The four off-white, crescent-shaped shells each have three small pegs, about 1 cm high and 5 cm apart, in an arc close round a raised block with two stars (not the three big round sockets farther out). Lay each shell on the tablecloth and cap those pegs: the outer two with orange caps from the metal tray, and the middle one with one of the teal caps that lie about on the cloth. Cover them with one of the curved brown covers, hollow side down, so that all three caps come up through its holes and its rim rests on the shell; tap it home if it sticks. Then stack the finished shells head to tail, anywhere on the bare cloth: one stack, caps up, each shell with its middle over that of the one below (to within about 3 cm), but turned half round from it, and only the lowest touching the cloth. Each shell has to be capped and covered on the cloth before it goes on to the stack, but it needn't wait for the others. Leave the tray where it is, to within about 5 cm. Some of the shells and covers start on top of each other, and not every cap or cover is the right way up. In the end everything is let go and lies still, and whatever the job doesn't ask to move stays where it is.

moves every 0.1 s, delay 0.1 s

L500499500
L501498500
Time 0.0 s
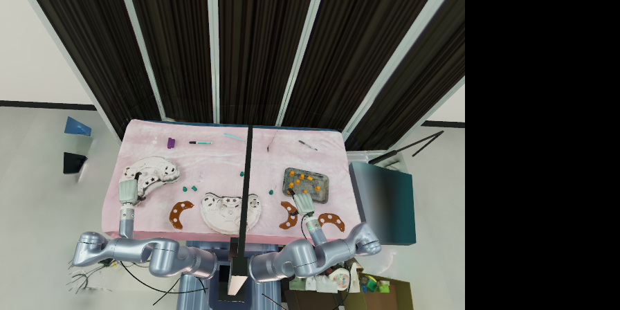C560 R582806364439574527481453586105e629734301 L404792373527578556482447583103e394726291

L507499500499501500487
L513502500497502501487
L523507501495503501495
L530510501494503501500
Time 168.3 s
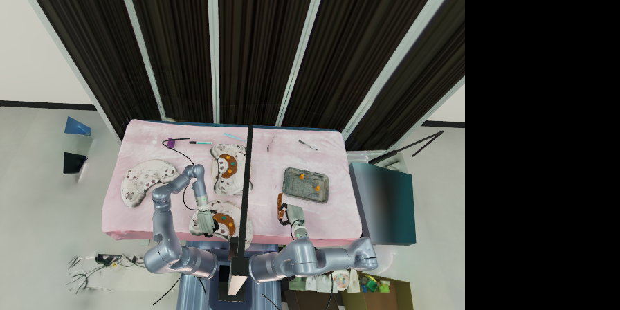C560 R573821352429567520510482598041e629744289 L490826339539590521490527404097e441747341

R492502502500508516490
R491502501500508516490
R491502501501509516490
R491503501501509516490
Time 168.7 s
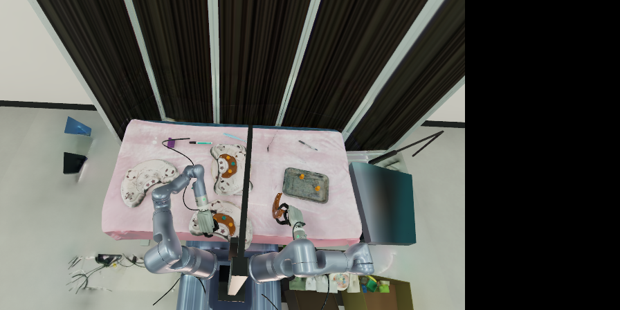C560 R570821353417548530526486595041e627750286 L490826339539590521490527404097e441747341

R491504502502510516490
R492504502503510515490
R491505501503510515490
R491505502504510515490
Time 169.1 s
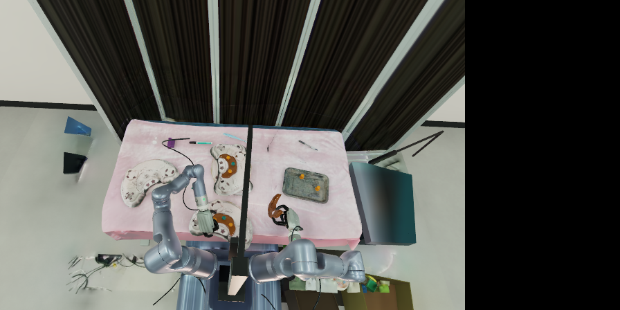C560 R566823353414527543542491590041e622759281 L490826339539590521490527404097e441747341

R491506502504511515490
R491507502504511515490
R491509501505510513490
R492509501505509510490
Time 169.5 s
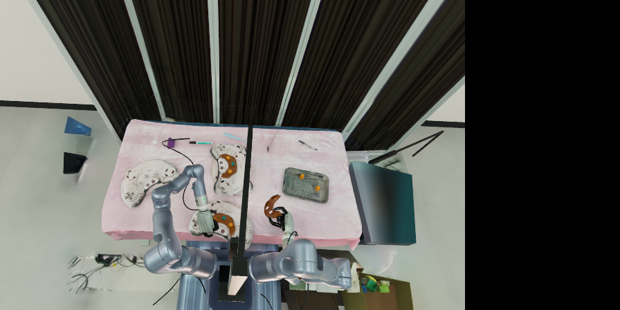C560 R563825354418504557557497582041e614769277 L490826339539590521490527404097e441747341

R494508501504507509490
R495506501503505507490
R497506501502504504490
R497506501502504504490
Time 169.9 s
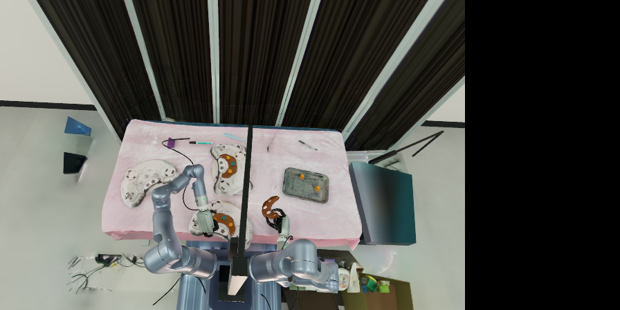C560 R561829355424492565565500576041e605776275 L490826339539590521490527404097e441747341

R498504500502503503490
R499503500
R500504500
R500502500
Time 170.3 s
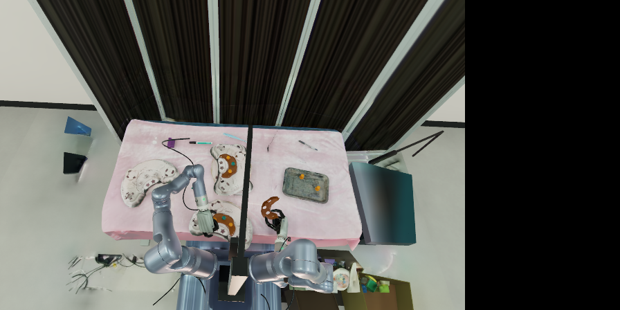C560 R560831355427488567567501574041e601778274 L490826339539590521490527404097e441747341

hold
hold
hold
L500508500
L500516500
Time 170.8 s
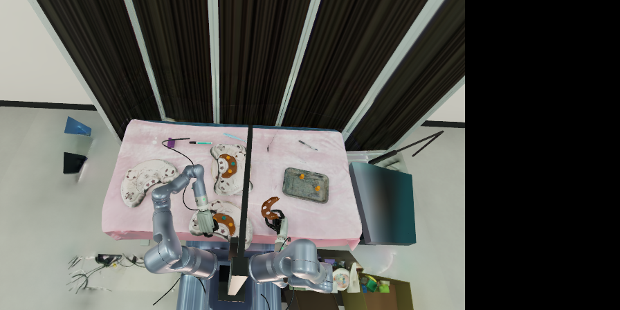C560 R560831355427488567567501574041e601779274 L490827340539590521490527404097e441747341

L501520500
L502519500
R500500500500500500526 L501512499499500501492
R500500500500500500526 L501505499499501500492
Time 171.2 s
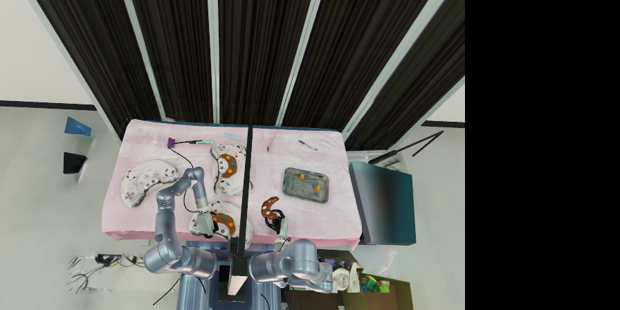C560 R560831355427488567567501574042e601779274 L489834340538590521490527404097e445751341

R500500500500500500514 L502502499500501500491
R500500500500500500505 L501503498500500500494
R506500494 L501502499500500499491
R513500488 L500501499500500500493
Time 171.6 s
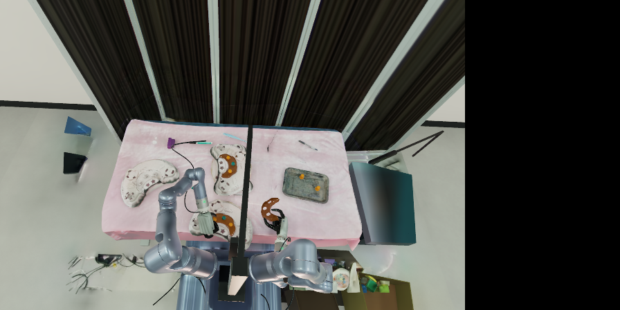C560 R561831355427488567567501574056e601778274 L489835340538590521490527404086e446751341

R518500484 L501500500500500500485
R518500484 L501500500500500500487
R517500485 L501497500500500500487
R515501487 L501495500500500500487
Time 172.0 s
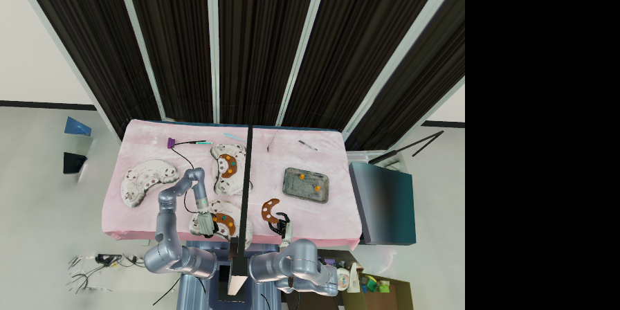C560 R567830349427487567567501574056e604776271 L489835340538590521490527404083e446751340

R512501490 L501495500
R508501492 L501492500
R507501493 L502490500
R506501494 L502490500
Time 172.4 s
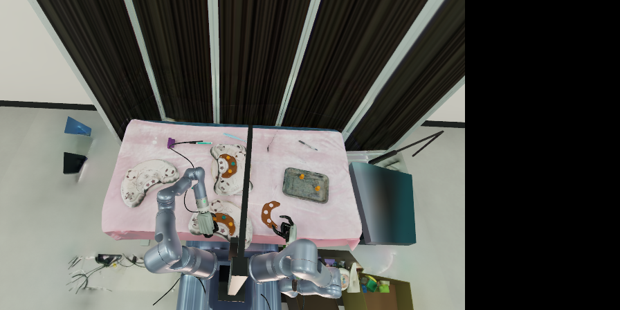C560 R571830345427487567567501574056e606774270 L489833340538590521489527404082e445750341

R506501495 L501490499
R505501495 L501491499
R505502495 L501491500
R505502495 L502491500
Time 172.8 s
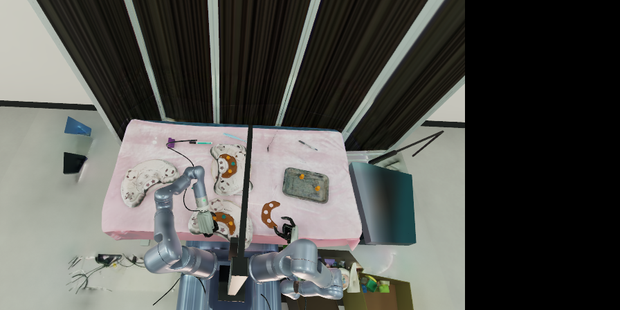C560 R572830344427488567567501574056e607773269 L489830340538590521489527404082e443749341

R504501496 L502493500
R503501498 L502496499
R501501499 L501498499
hold
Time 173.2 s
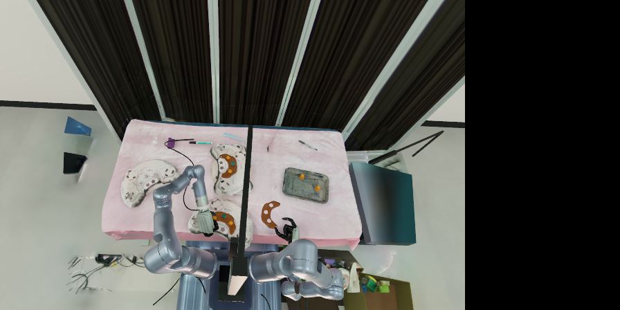C560 R573830343427488567567501574056e608773268 L489828340538590521489527404082e442747341

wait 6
R500500500 L500485500
R500498500500499499500 L500470500
R500498500 L501465501
R498498503501495497500 L503466505500497499490
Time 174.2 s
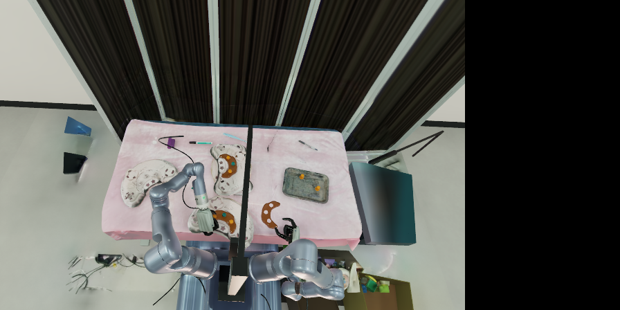C560 R574830343426489567567500574056e608772269 L490820339538590521490527404082e439744342

R496498505501491494500 L506466509500494500490
R498499505501492493500 L506472509500495500490
R497499506502490492511 L511479515501490499490
R495500507503486490511 L516483522501484499490
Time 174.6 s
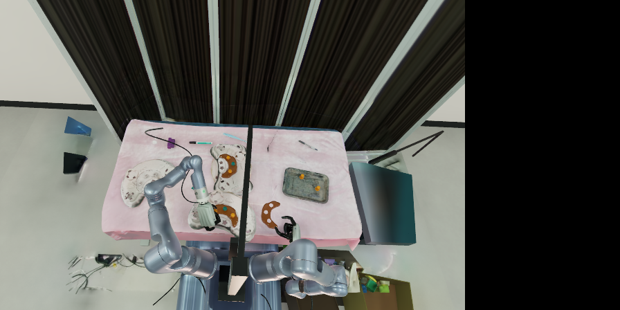C560 R573829344419494559559495580058e611771272 L492807343536590524498526404082e436738343

R498500505502491493506 L513490517501489499490
R497500506501491493500 L513494518500488499490
R495501507502487491500 L517495524500483500490
R495499509503484489500 L521495529501481499490
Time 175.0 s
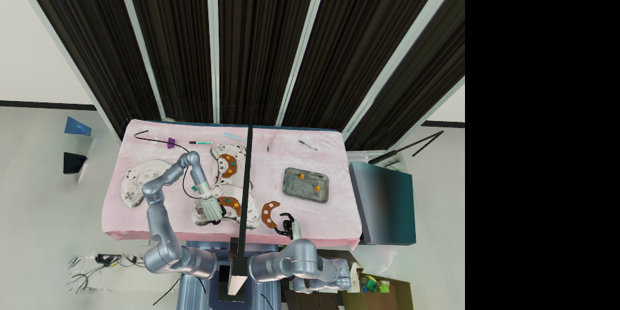C560 R572830346411503546545486588064e615768277 L497803350531590531518526405082e435736343

R495501508503484488500 L521496528501481499490
R496500509503485488500 L520497528501481499490
R496501508502485488500 L520497528501481499490
R495500509503485489500 L518497528501481499490
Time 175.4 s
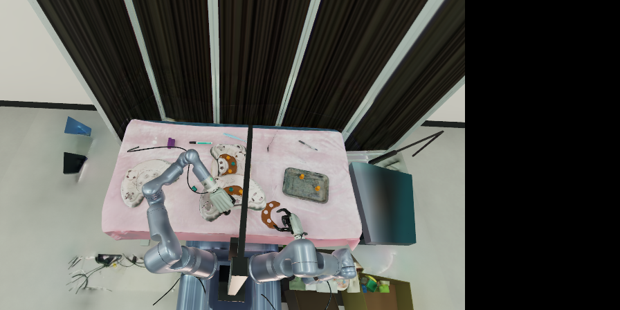C560 R570830350405517526522478595064e618764286 L505802362521590539543527414082e435736343

R495500509503484489500 L518497528501481499490
R495500508503484488500 L516497528501481499490
R496500508503485488500 L514497528501481499490
R495501508502485488500 L512498528501481499490
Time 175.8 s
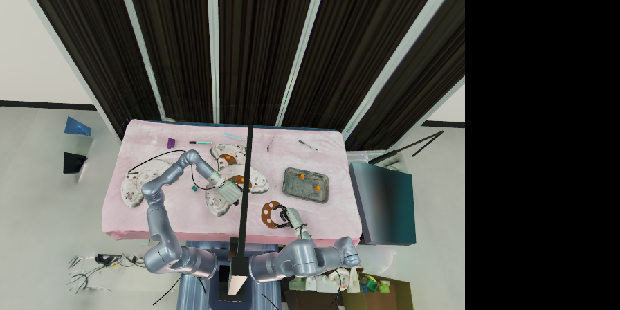C560 R568831353406532506497473596064e621758295 L512801373510590543566526429082e434736343

R495501509502485488500 L511497529502480500490
R495500509503485489500 L510497530502480500490e499492501
R495500508503484489500 L509497530502481500490
R496500508503484488500 L507497529501481500490
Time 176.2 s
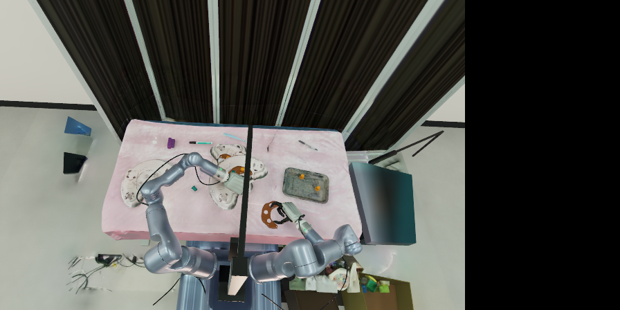C560 R566831356413548488472473592064e622752305 L516800384497590544583526451082e434735343

R496500509503485488500 L507496529502482500490
R495500508502485488500 L505497530503481500490
R494500508502485489500 L505496529503481500490
R495500508503485489500 L504496529502483500490
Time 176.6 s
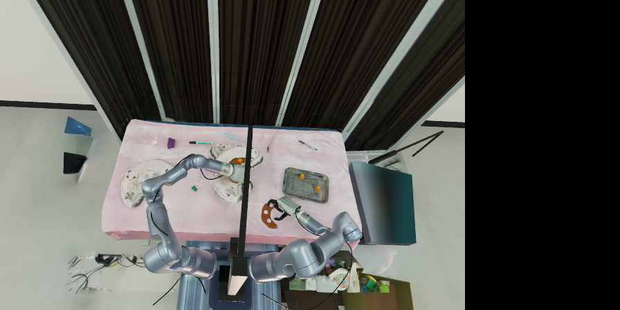C560 R565832359427562472449477583064e620744315 L519799395485590542594526477082e436732344

R496501508503484488500 L504495529503484500490
R496500509503484488500 L502496527503484501490
R495500509503485488500 L502497525503485501490
R495501509503485488500 L503498524503486501490
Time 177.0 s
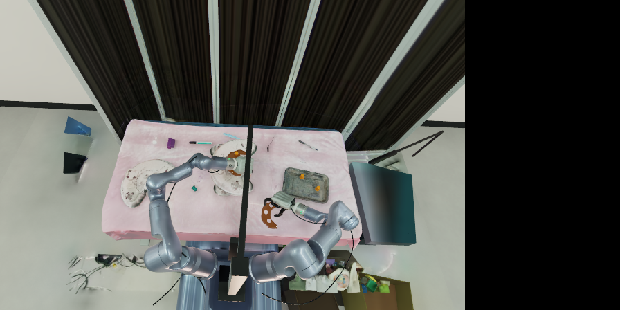C560 R563832363445574460429484568064e615738324 L520798405475590537596526502082e441726346

R495501508502485489500 L502499524503487501490
R495501508503485489500 L502501522503489501490
R496503509503485488500 L502504521503489501490
R497507506502489492500 L503513518502490501490
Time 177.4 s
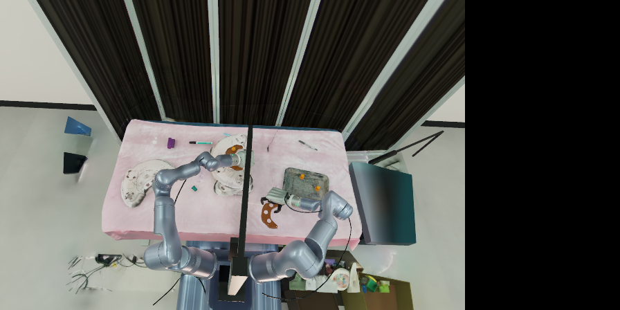C560 R561833366467582453415495552064e609732331 L520799413467589531594527522082e449720348

R498511504502494495500 L504519515502493501490
R498509499500497498500 L503523508502497501490
R498503500 L502521503
L502518500
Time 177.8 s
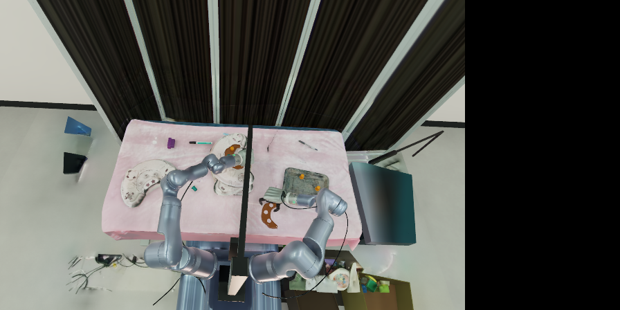C560 R561836367476585452411500545064e605732334 L521807418464588530591527531082e458722349

R498500499 L501515501
R498499499 L501511501
R498499499 L501509501
L501507502
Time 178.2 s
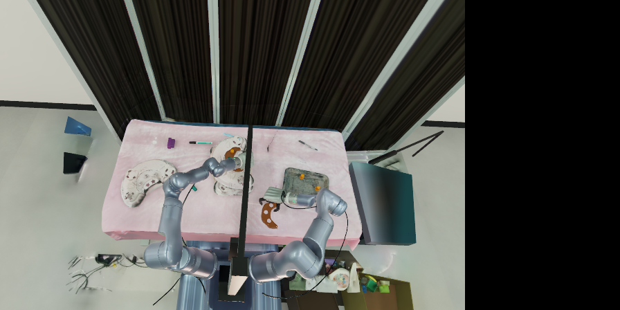C560 R561836367476585452411500545064e605733334 L521813418464588530591527531082e459727349

L501507501
L501507500
L500505500
L500504501
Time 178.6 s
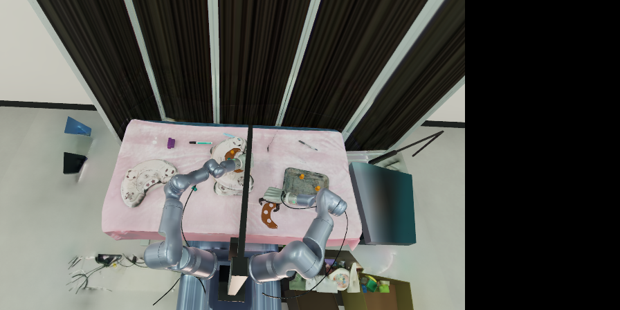C560 R561836367476585452410500545064e605732334 L521816418464588530591527531082e459730348

L501504502
L501503501
hold
hold
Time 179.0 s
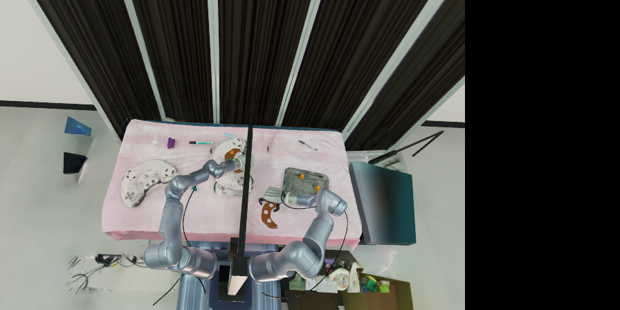C560 R561836367476585452410500544064e605732334 L521817418464588530591527531082e459732348

hold
R500506500 L501500500500500499526
R500512500 L501500500500500499526
R500516499 L500500499500499500514
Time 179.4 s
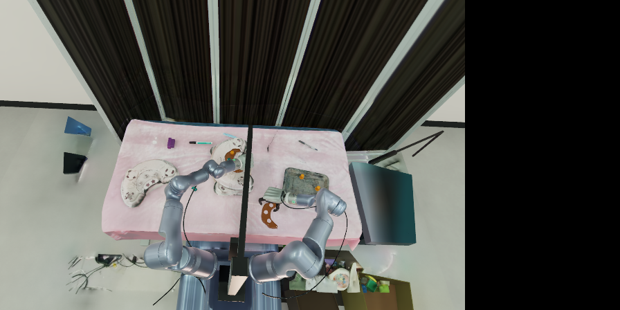C560 R561837367477585453410500544064e605734334 L521817418464588531591527531090e458732348

R501516499 L500500499500500500505
R501510499500501500466 L500483502
R501504499500501500466 L499472499
R500501500499501500489 L496466501501499500500
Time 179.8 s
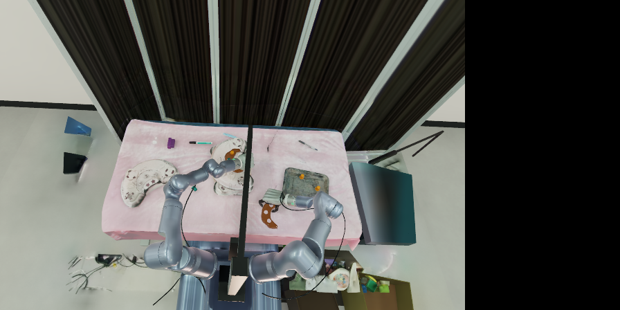C560 R561842367477585453410500544048e604739334 L521813418465589530591526531097e458728348

R500501500499500500491 L493469501501498500500
R500501500500500500491 L483480499501495498494
R500501500500500500491 L476490497501492496494
R501495500500503500490 L468498497502491497500
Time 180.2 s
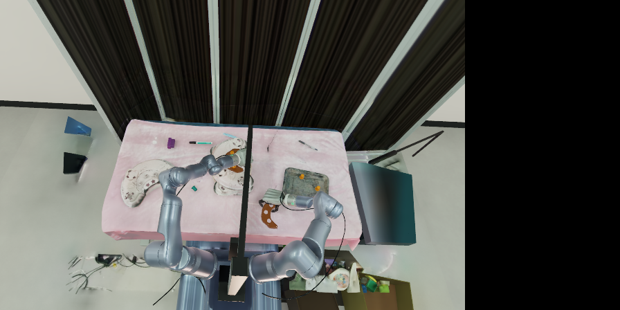C560 R561842367477585452410500544047e604738334 L517804417466590527590523536097e460712348

R503489500500505500490 L467500496502488494500
R507489500500511500490 L465503495501487493500
R510493501500517500490 L465503496501487493500
R512497499498520501490 L464504496501487493500
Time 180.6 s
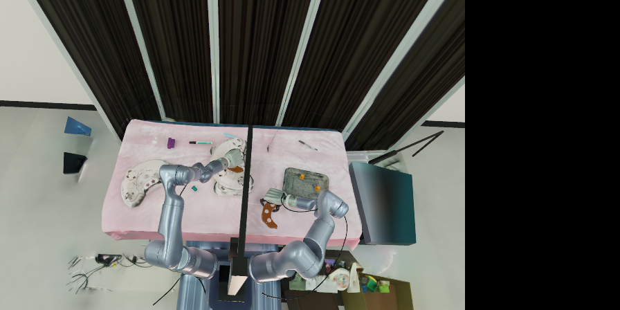C560 R562839367472585456415500553047e608734332 L505805414469592524585516549097e463705347

R512498500499520501490 L463505494501486493500
R512499499500520501490 L462505495501486493500
R512499498499521501490 L463504495501487493500
R512499499498521501490 L462504495501487493500e486504500
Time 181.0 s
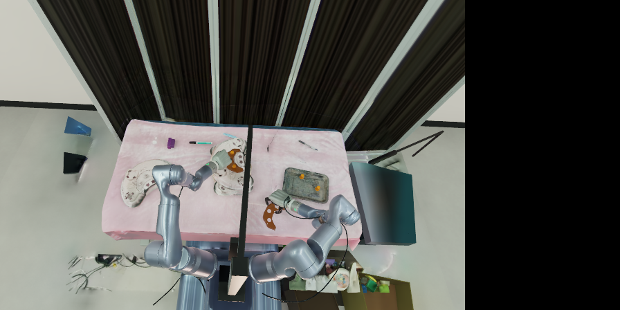C560 R567839366462586465433500574047e616732325 L491808412474595520576507564097e457706347

R511498499499521502490 L463505494500487493500e487505500
R511498499499521502490 L463505494501488494500
R511499499499521502490 L463505493501488494500
R511498501500521502490 L462505493501487494500
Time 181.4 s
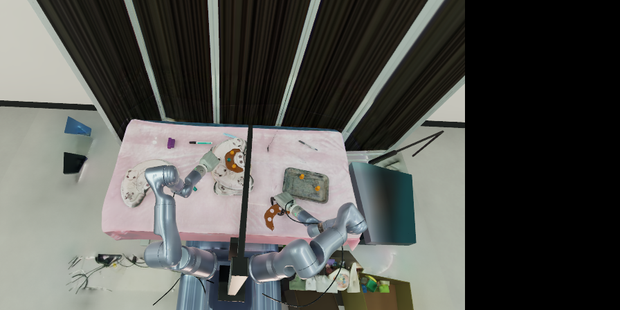C560 R572839366454586477456500590047e621733318 L477810409480597516565500576096e450709347

R511499500500521502490 L463505494501487493500
R511499499499521501490 L463505493501487493500
R511499499499520501490 L463505493501488494500
R510499499500520502490 L464505493500488493500
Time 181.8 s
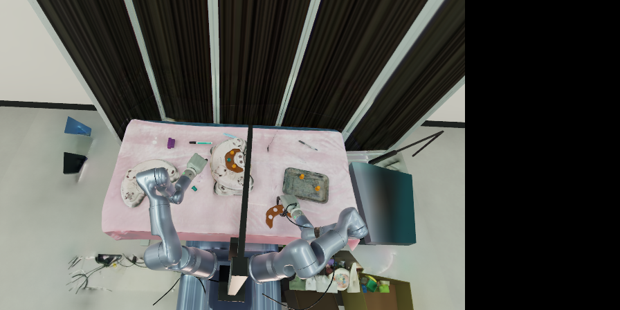C560 R576838366449585490482501598047e622737315 L463813407487598514550494586096e442713346

R511500500501520501490 L463504493500488493500
R511500499500520501490 L463504493501488494500
R511500499500520501490 L464505492501488494500
R512500499500520500490 L465505492501487493500
